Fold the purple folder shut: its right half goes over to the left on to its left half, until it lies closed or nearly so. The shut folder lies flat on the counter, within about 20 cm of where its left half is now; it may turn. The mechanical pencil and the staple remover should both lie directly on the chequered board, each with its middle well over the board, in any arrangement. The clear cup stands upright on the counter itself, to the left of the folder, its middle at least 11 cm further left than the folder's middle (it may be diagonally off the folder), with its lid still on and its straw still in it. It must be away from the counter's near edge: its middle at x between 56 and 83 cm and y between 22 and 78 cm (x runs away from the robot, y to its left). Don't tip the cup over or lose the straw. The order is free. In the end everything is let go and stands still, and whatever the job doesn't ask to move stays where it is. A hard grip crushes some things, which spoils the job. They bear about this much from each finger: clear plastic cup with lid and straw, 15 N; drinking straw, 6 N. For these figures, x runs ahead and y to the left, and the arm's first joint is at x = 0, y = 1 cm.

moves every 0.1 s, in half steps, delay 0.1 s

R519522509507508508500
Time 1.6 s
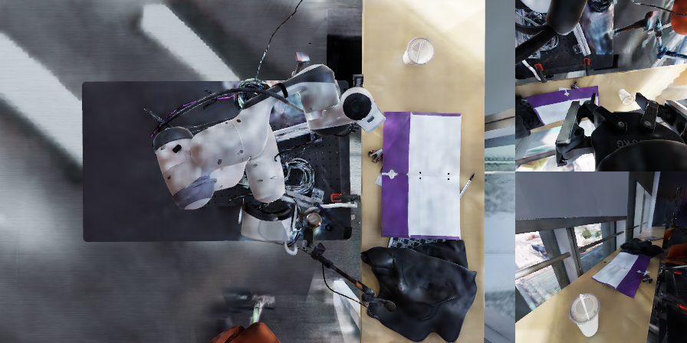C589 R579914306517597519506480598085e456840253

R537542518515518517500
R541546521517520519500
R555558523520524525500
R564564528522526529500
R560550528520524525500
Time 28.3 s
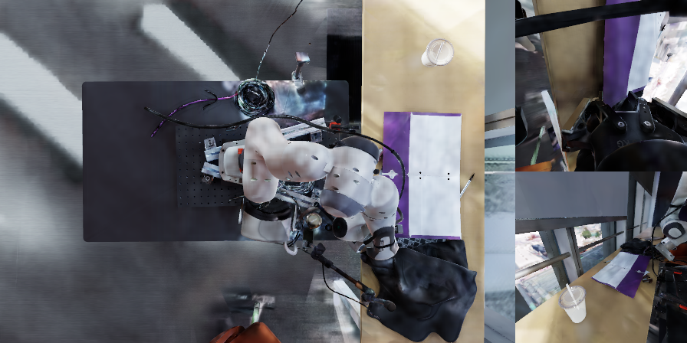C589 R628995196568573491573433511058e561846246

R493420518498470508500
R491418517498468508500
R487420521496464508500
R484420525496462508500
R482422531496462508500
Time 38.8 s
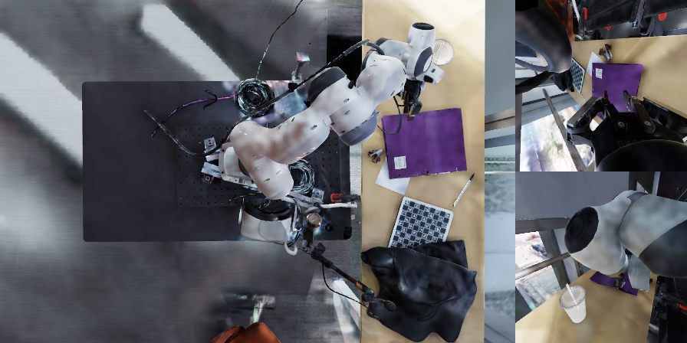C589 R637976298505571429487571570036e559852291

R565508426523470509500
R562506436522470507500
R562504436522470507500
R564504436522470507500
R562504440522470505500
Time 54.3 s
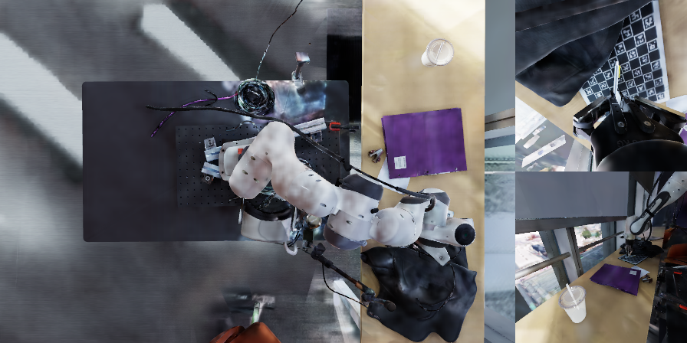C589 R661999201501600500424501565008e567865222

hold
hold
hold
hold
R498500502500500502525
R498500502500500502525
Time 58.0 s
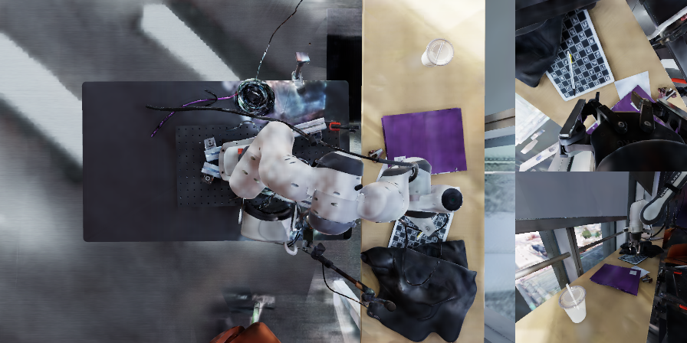C589 R642980228498600498425500566070e551841236

R425494577502506494500
R438494562502506494500
R436496564502506494500
R434498566502506494500
R427502576504506494500
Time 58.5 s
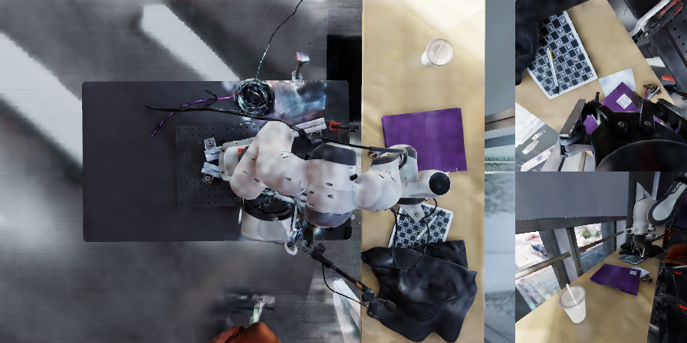C589 R633981240498600498426500567070e548837241

R438500560504506494500
R436502560502506494500
R436504562502506494500
R432508568502506494500
R440506558502506494500
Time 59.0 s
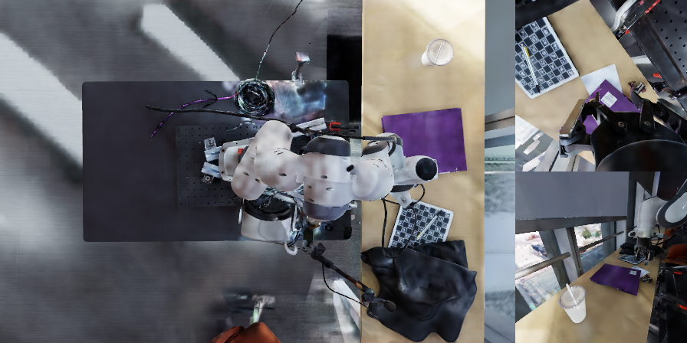C589 R624983252498600499427500568070e545834246

R445502549500504494500
R451500539500504494500
R456500533500504494500
R458500529500504494500
R462498524
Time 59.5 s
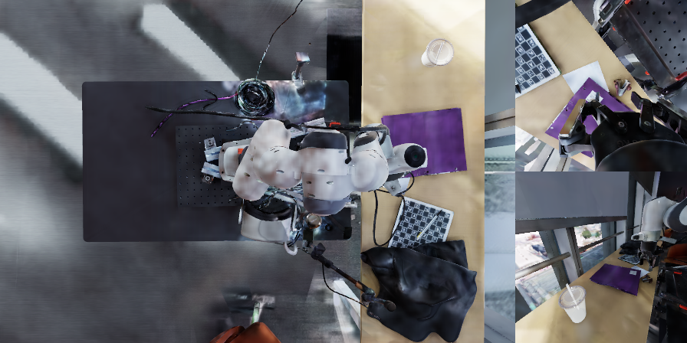C589 R617986261498600499428499569070e544833249

R467498520
R471496516
R473496514
R473496514
R473496512
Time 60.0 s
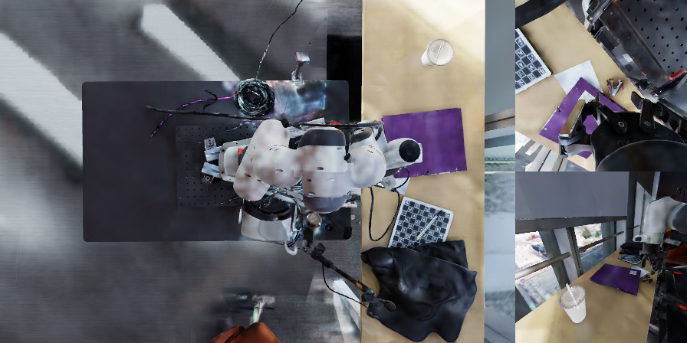C589 R614987265498600500428499570070e543833251

R477494509
R480494505
R484492501
R484492499
R486492499
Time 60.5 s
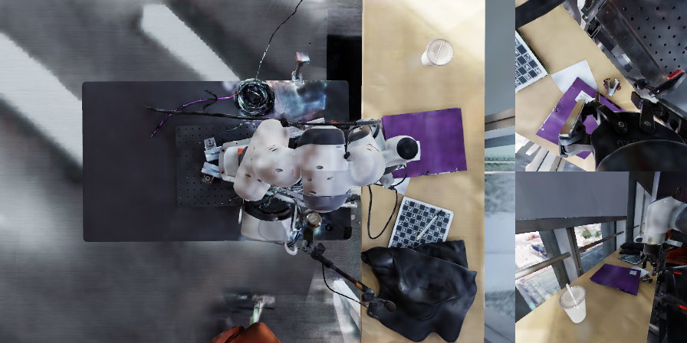C589 R612987267498600500428499570070e543832251

R486492499
R486494499
R488494497
R494496498
hold
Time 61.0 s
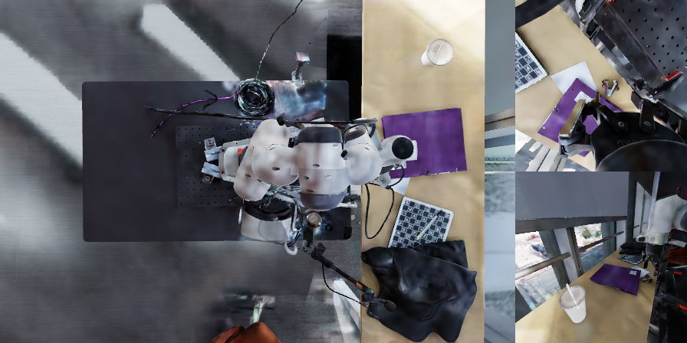C589 R610986267501600499428501570070e541831252

hold
R504502500
R504504500
R504504500
R504504500
R502504500
R502504502
R502504502
R502504502
R502504502
R504502500
R504502500
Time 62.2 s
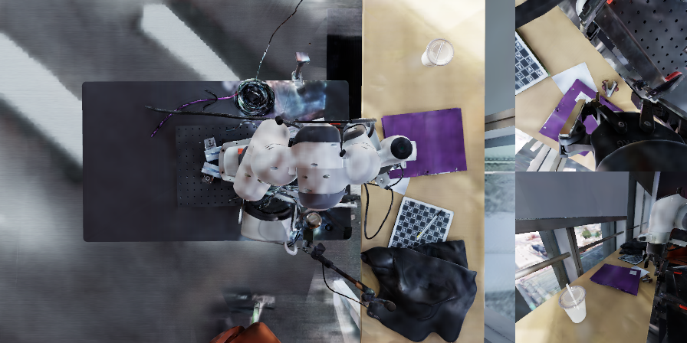C589 R610986267501600499429501570070e540831252

R504502500
hold
hold
hold
hold
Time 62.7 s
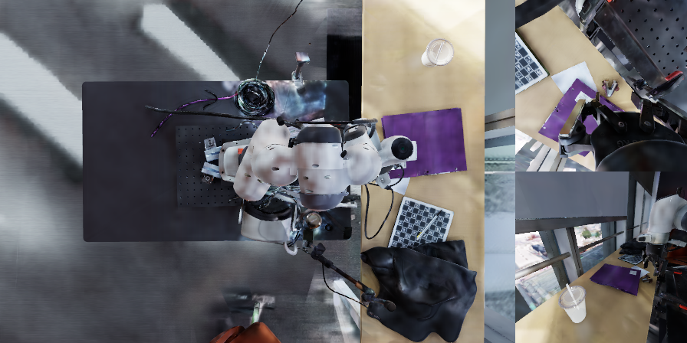C589 R610986267501600500429501570070e541832252

hold
R502524498500514502500
R502542496500524502500
R504556496500528502500
R504560500500522502500
R506554502500512502500
R506544504500506502500
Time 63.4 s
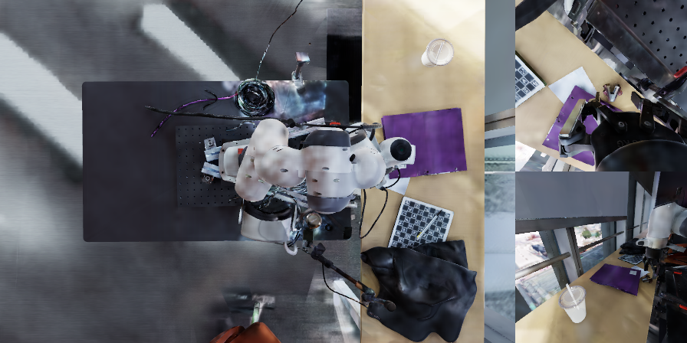C589 R610993266500600499437501578070e547835250

R508534502
R506524502
R506520502
R504518502
R504518500
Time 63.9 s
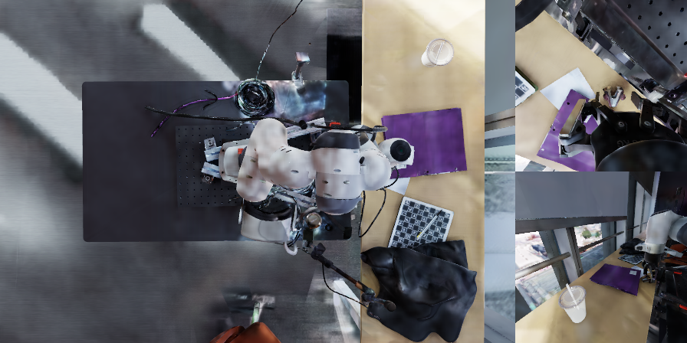C589 R611999266499600500438499579070e553839249

R504520500
R504516500
R504510500
R504504500
R504500500
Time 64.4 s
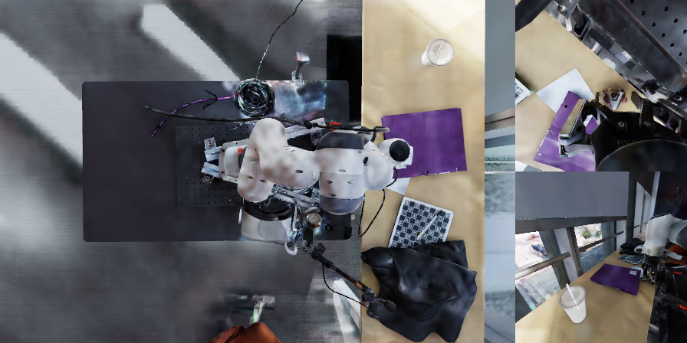C589 R611999266499600500438499579070e555841249

R504500500
hold
hold
hold
hold
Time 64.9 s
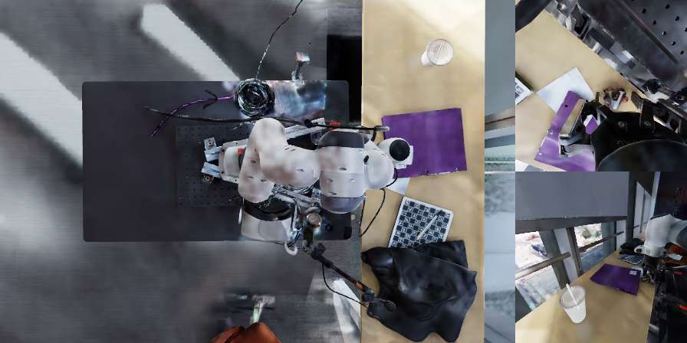C589 R611999266499600499438500579070e556841250

hold
hold
hold
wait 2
R500498500500500500460
R500498500500500500460
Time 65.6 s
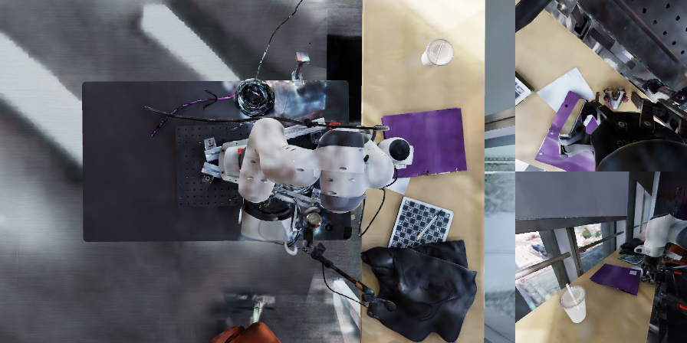C589 R611999266499600499439500579069e556841250

R500498500500500500460
R500498500500500500460
R498498500500500500460
R496500500500500500463
R496500500500500500464
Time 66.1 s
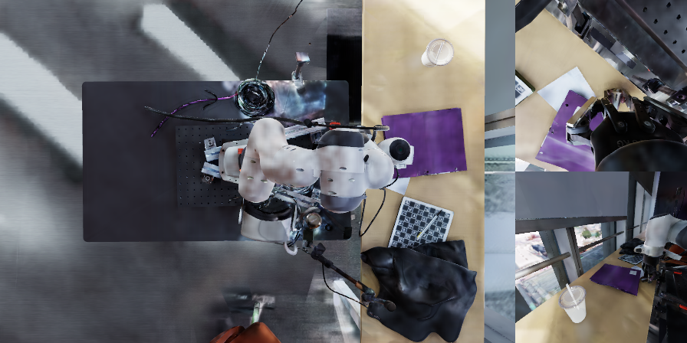C589 R612999266499600499439500579037e556841250

R496500500500500500464
R496500500500500500464
hold
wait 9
R498466500
R498432500
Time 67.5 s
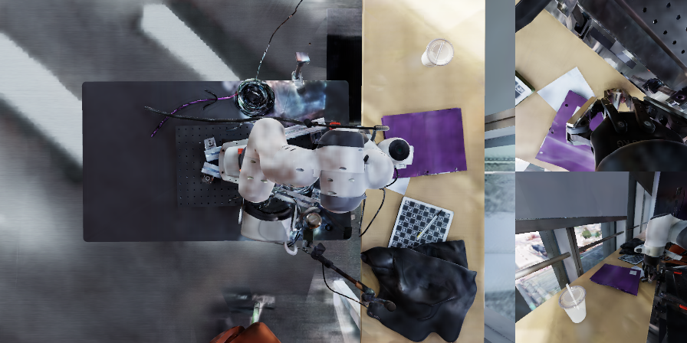C589 R611999266500600499439500579037e555840250

R511414483
R520404461
R532424436
R537450422
R543472417
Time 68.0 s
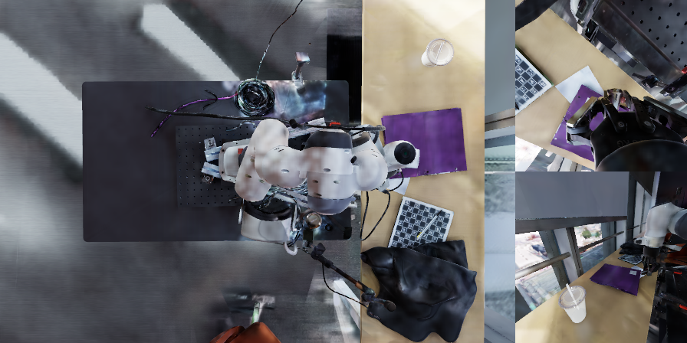C589 R614990261501600499439502580037e547835249

R538486442
R546492443
R552498441504498504490
R560500432506498504490
R554504443506498504490
